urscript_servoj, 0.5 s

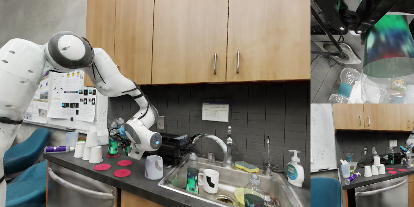R joints -31 19 7 -124 87 106 20, 609 -26 263, 53 82 -22, -84 46 -30, 62. Camera -163 -563 499, 91 41 0, 41 -91 4
servoj([-0.5458, 0.3260, 0.1156, -2.1673, 1.5253, 1.8507, 0.3417])
rq_move(78)

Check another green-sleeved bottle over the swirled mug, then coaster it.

servoj([-0.5369, 0.3618, 0.1426, -2.2364, 1.7047, 1.8850, 0.5450])
rq_move(167)
